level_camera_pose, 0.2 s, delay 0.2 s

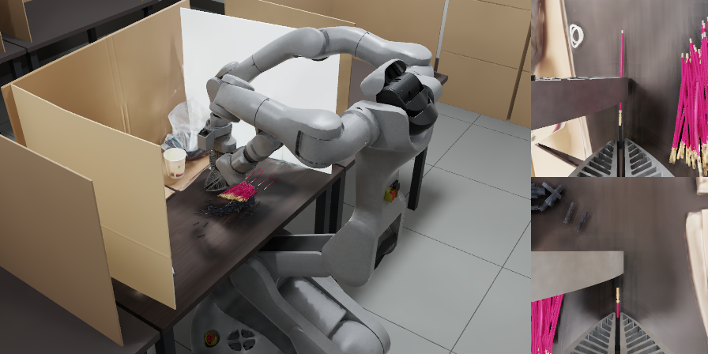R -158 1213 1760, -6 99 -9, -81 0 59, 1. L -187 1206 1706, -60 73 34, 56 68 -48, 3. Camera 1230, 0 56 83, 100 0 0
R461803690494599491419500559001 L453801676440573534556568452003

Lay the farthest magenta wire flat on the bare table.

R460803690494599491419500559000 L454802678441573534556568452001
